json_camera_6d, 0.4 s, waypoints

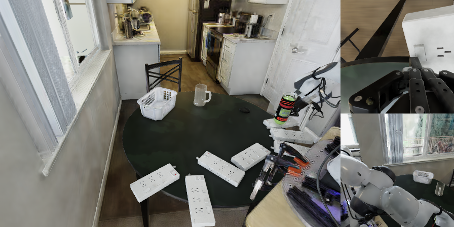R 776 12 1254, -33 61 72, -2 76 -65, 0. Camera 738, 1 -83 -55
{"arm": {"position": [0.776, 0.012, 1.254], "rotation": [0.944, 0.228, 0.240, -0.020, 0.762, -0.647], "gripper": 0.000}}

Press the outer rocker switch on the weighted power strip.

{"arm": {"position": [0.777, 0.015, 1.252], "rotation": [0.944, 0.229, 0.238, -0.020, 0.759, -0.651], "gripper": 0.000}}
